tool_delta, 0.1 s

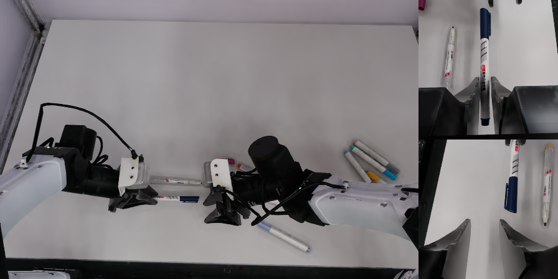R -1 717 204, -90 43 -12, -9 7 99, 32. L -123 715 233, 89 46 -1, -1 -1 -100, 9. Camera 780, 0 89 46, 100 0 0

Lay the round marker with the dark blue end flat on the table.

R490526482489497498501 L502494500504502498491
